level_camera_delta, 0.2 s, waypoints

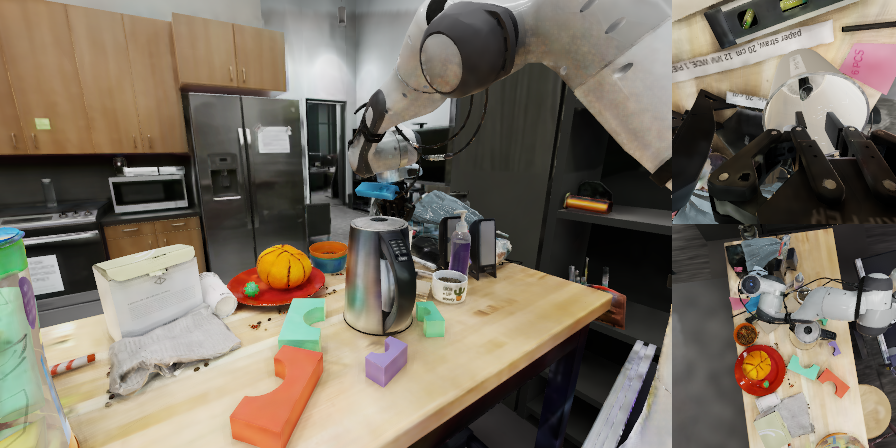R 192 255 910, 17 97 15, -64 0 77, 27. Camera 370, -1 25 97, 100 2 0

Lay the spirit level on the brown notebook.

R490456492500492499503
